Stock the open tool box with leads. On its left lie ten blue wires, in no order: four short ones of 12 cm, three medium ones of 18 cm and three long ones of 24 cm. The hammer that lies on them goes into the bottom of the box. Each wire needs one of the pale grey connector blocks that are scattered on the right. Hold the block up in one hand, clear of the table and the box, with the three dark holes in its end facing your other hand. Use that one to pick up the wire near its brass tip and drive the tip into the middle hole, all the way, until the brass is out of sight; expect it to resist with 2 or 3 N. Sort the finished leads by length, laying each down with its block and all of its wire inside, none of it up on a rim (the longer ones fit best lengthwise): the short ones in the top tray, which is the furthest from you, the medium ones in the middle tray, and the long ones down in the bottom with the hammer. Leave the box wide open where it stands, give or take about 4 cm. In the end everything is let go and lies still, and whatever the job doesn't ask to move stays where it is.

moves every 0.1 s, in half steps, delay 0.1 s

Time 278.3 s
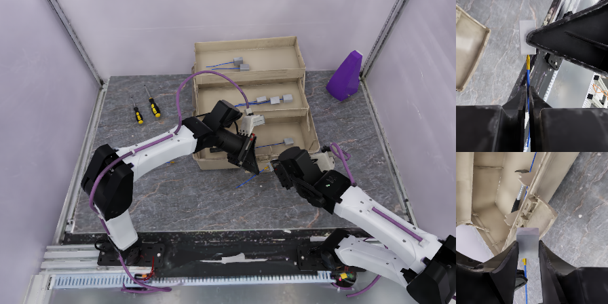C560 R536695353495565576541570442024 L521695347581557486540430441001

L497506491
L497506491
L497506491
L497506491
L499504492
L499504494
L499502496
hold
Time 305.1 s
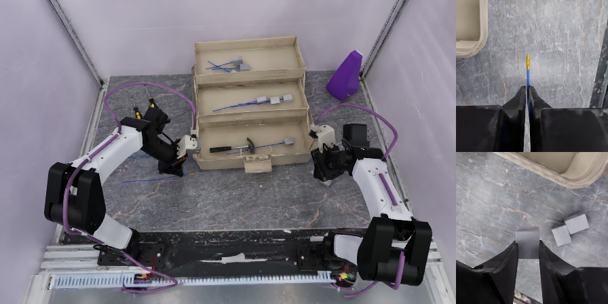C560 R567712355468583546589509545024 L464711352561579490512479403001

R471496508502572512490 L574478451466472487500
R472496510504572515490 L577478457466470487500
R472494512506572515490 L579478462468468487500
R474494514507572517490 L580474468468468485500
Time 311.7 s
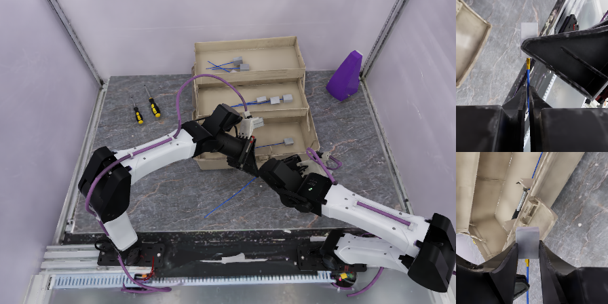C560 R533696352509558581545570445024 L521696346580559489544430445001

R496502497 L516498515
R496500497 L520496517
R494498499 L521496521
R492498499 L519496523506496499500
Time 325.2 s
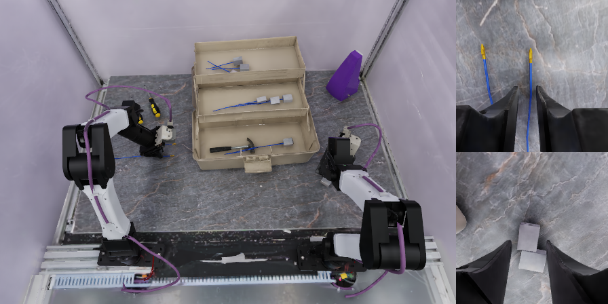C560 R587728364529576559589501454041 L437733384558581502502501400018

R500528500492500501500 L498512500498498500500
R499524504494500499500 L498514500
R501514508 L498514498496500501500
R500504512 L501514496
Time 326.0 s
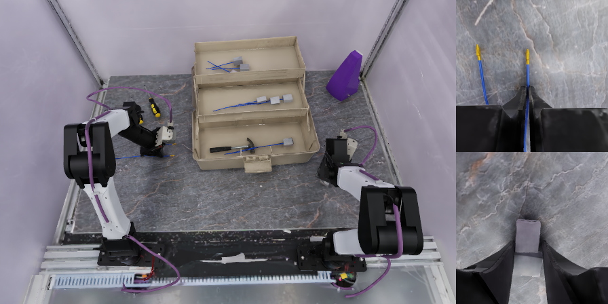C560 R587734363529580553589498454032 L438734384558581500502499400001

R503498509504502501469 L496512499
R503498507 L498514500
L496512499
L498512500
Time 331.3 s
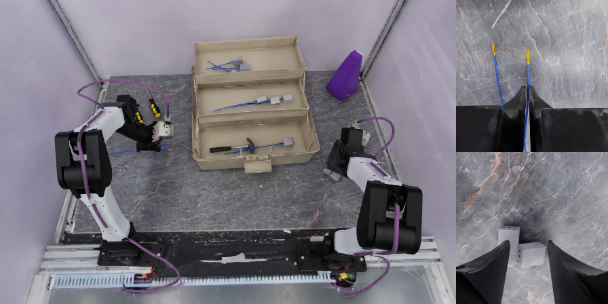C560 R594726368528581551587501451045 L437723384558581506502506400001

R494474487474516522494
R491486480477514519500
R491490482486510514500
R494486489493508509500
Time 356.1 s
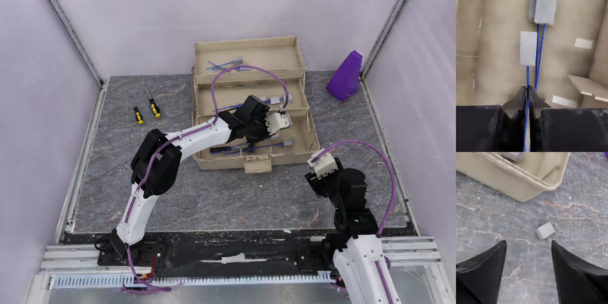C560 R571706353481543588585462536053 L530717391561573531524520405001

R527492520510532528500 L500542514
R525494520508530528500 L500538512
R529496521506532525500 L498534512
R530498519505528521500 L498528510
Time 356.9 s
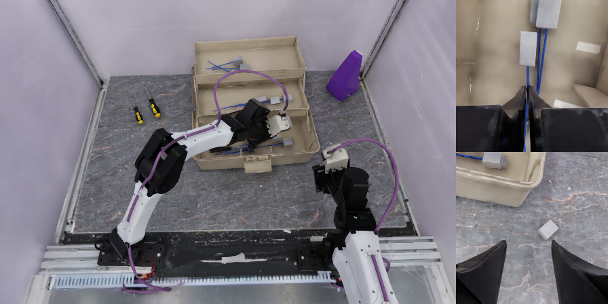C560 R575708356490540591597482518053 L532721392562571532524521405001

R524492514508522511500 L497522504
R521490511509516505500 L495522503
R519490511508514503500 L495522503
R519490509508514501500 L495522505
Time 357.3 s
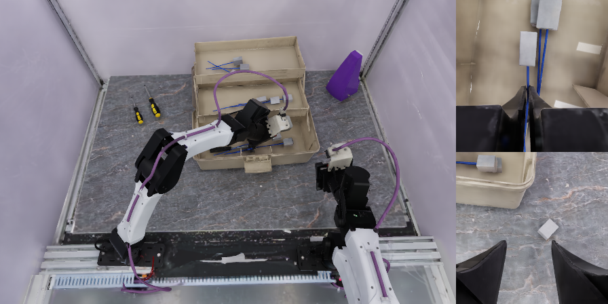C560 R576708357492539592598486515053 L532722392563571532524521405001

R519492509506514501500 L495520503
R517494507506512501500 L496516501
R513496506504508501500 L496508501
R508498503
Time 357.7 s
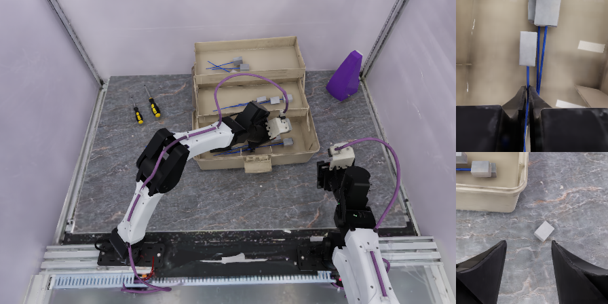C560 R578707358496537593599487509053 L532725392562572531522522405001

R504498501 L500496502
hold
hold
hold
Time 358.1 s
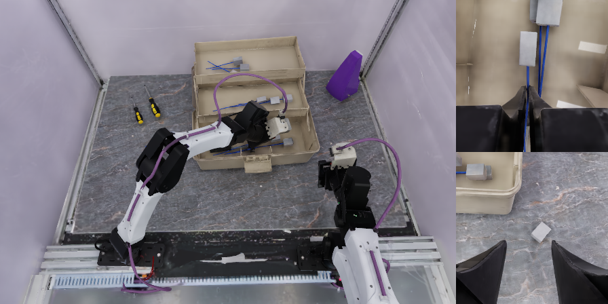C560 R578707358497536593599487508053 L532724393563571532522522405001

R507506507497512510495 L498500498498498500514
R516514513495524519495 L498504498498498500509
R519508523494530525495 L504474499500498498508
R516494531498532526500 L509442497503498496500
R515484535500534526500 L511414492505498495500
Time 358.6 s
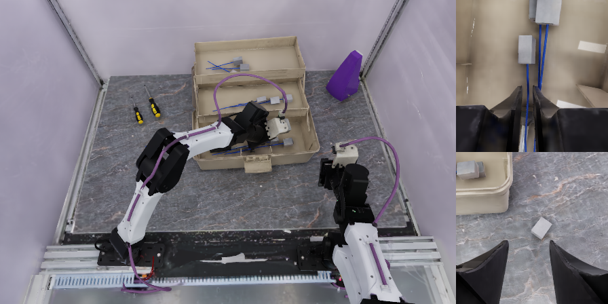C560 R580711359503542591600495499048 L531725393563571531522522405010

R516472543502536525500 L517386484505498495500
R517474545502542525500 L515360482505498493500
R517484545500546524500 L516338478507496493500
R521498538498550524494 L510334473507496493500
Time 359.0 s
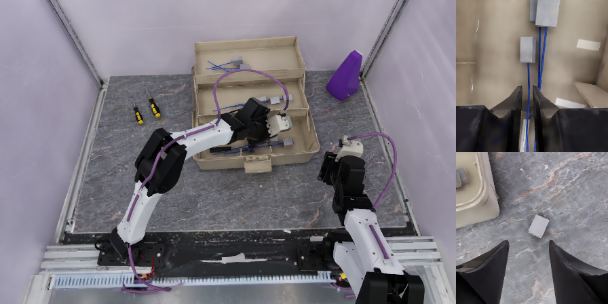C560 R583714362514549586598506481048 L532719392562572531522522405010

R525504534497554522494 L503344470505494495500
R526500530501552518494 L489358468500492498500
R526496530504550515500 L479366466498490500500
R520492525504542511500 L474380470496490499500
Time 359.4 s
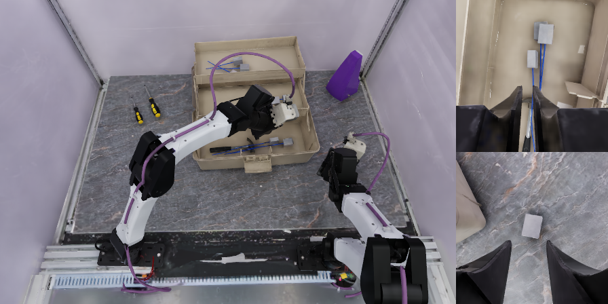C560 R586721364528559576590512458041 L534701390565569532522524405010

R514482524507528507500 L450410472492486497500
R509474522510518503500 L424440478487480492500
R505470519510510500500 L406464481483476491500
R501472518508506499500 L397474486482474487500
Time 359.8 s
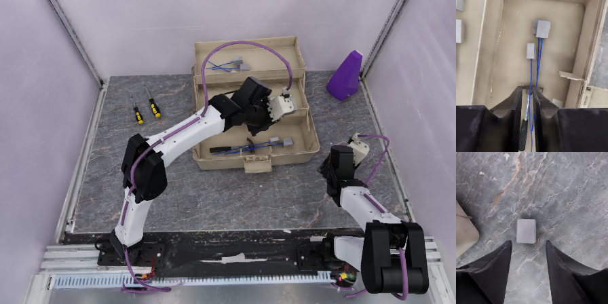C560 R588723365535561571583516446040 L528693386563570532525520405010

R501472518507502497500 L401470497484474483500
R499472518507500497500 L412466493485476479500
R500476516 L419460490487476478500
R499488508 L421458488487476478500
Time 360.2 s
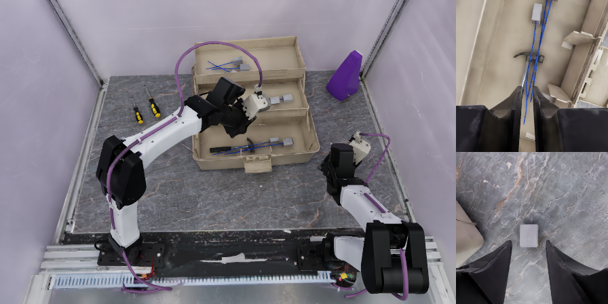C560 R589720367537558572582517445040 L511695386561572533538510408010

L421462488489478478500
L419466490487478480500
L417472487487478480500
L417476487487480482500
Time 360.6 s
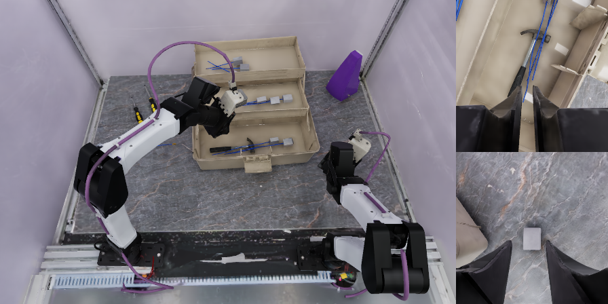C560 R588719367537557573582517445040 L496693385562570535549501413010

L418484483486484484500
L420486484488488486500
L420492482488492488500
L420502484487496492500
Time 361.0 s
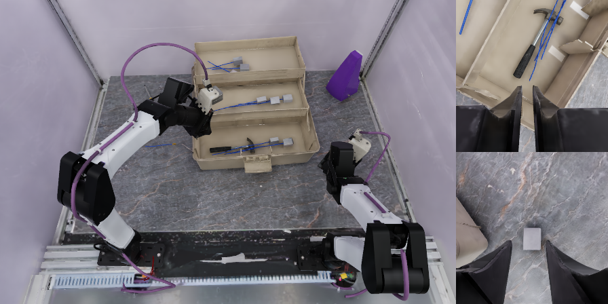C560 R589719368537557573582517445040 L482694385562569537557492418010

L420510484488500496500
L422516484488504498500
L423522488491512503500
L424524494495518505500
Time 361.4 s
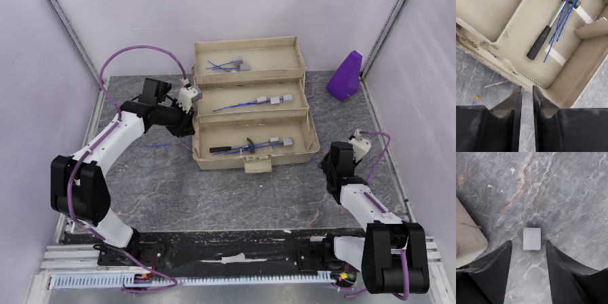C560 R589719367537557573582517445040 L468696386562569537561487422010

L431528500497522506500
L436540506500530512500
L441546515504538515500
L459528516506538513500
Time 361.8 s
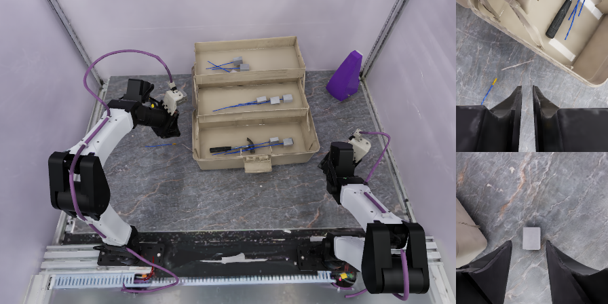C560 R589720367537558573582517445040 L455703388561572532556489418010

L463530519510542514500
L465538515510546514500
L463548515510550516500
L462554512506548515500
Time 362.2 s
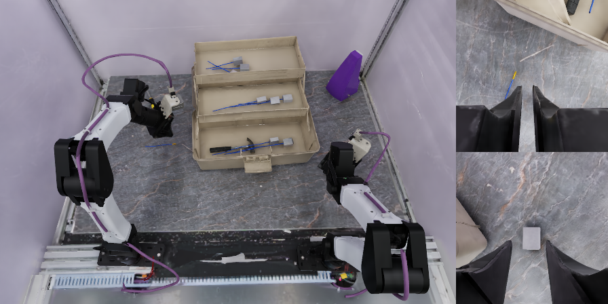C560 R589720367537558573582517445040 L448710393560576525542497409010

L471540506504542513500
L477528503505536509500
L484518500503532507500
L484514500501526504500
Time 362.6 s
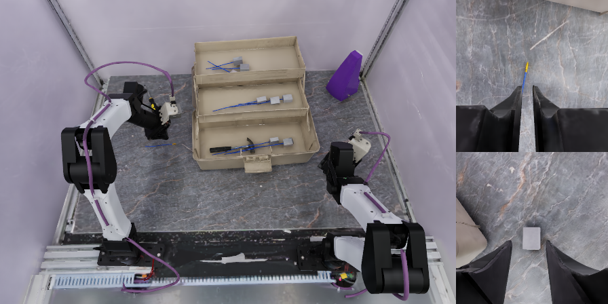C560 R589720367537558573582517445040 L443719395559579517525503403010

L486512500499522504500
L488510496497518504500
L493504493498514502500
L495502493496512501500
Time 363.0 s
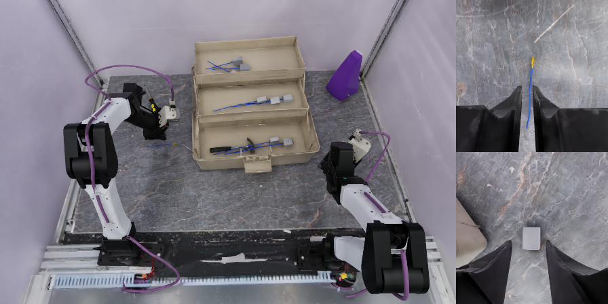C560 R589720367537558573582517445040 L441722397558580514515506401010

L493504493496512501500
L493508493493512503500
L493508493493512503500
L495502491494508501500
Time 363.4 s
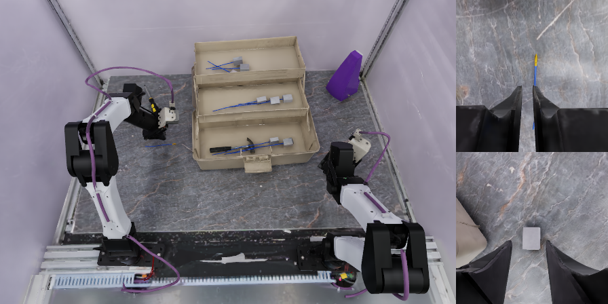C560 R589720367537558573582517445040 L440724398558581512510508401010

L496496489494506501500
L498492488494502501500
L498492488492502501500
L500492488492500501500
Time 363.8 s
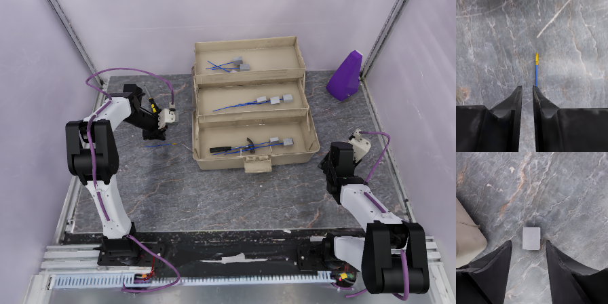C560 R589720367537558573582517445040 L440725398558581512508509401010

L500492488492502501500
L500494488492500501500
L500498490492500501500
L500502490494500501500
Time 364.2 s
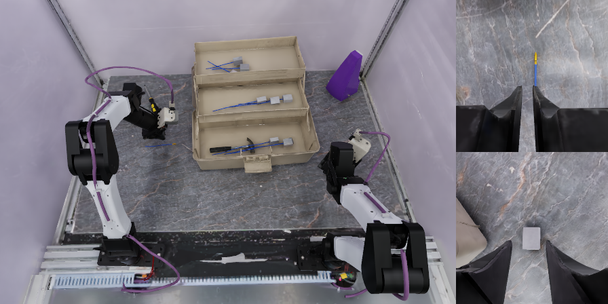C560 R589720367537558573582517445040 L440724398558581510507507401010

L499504494
hold
hold
hold
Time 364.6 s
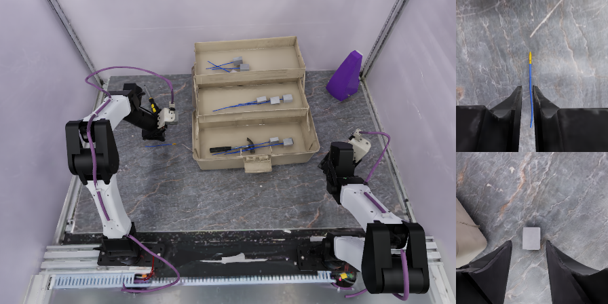C560 R589720367537558573582517445040 L440724396558581508507504400010

hold
R500510500498500502500 L498508502
R500518502496500501500 L498516502498500500500
R501528504491500503500 L494532501
R501534506491500503500 L492546499494500499500
R502530510493500503500 L490544500
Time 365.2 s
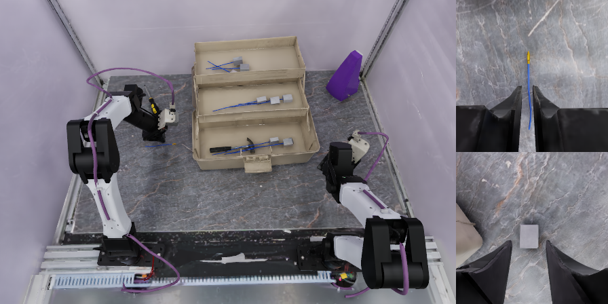C560 R588723367537561570582514444040 L439726396558582506507502400010

R502524514498500502500 L490540500496500499500
R502512514 L494526501
R502502512 L496514499
R502494512 L498508502
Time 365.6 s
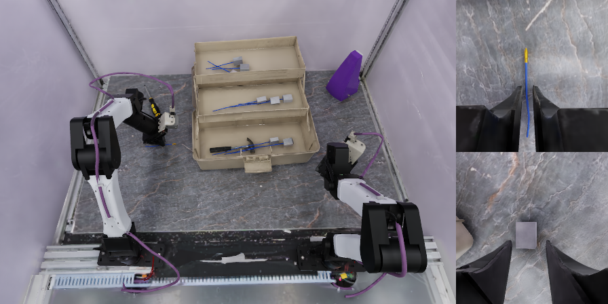C560 R588728367536565567582512444040 L438731396558582503507499400010

R502494510 L500504502
R503496509 L500504502
R503496509 L498504502
R503502507502500500500 L498508500
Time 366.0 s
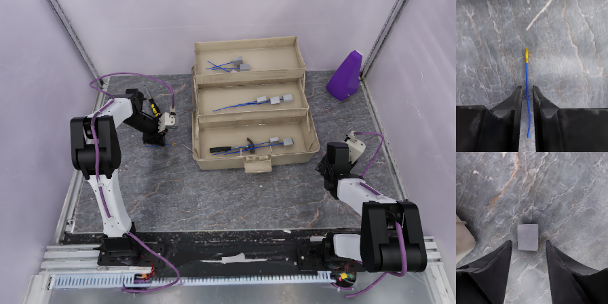C560 R588727368536564568582513444040 L438732396558582504507499400010

R501510504 L498512498
R500524502494500501500 L501514494498500500500
R498532502492500501500 L501516492
R498534502492500501500 L501520492494500499500
